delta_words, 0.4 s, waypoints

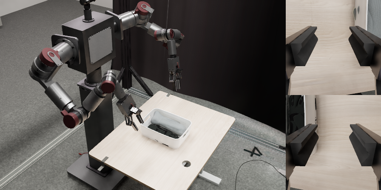R -23 1124 1348, 40 92 3, -54 26 -80, 42. L 217 1118 1709, 14 92 -37, -55 -24 -80, 43. Camera 1317, 0 56 83, 100 0 0

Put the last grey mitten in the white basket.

R left 26 up 6 near 36 tipaway 0 open 2 L right 0 tipaway 0 open 1
